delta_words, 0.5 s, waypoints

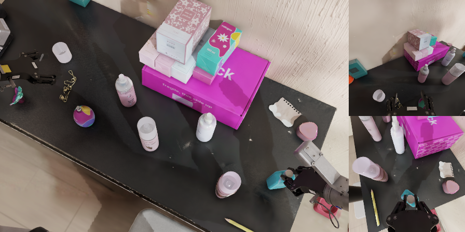R 304 899 178, -39 82 41, 74 1 67, 20. L -333 801 451, 67 60 44, 55 0 -83, 70. Camera 1030, 0 93 36, 100 0 0

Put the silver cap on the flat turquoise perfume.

R up 4 away 1 tipaway 1 close 20
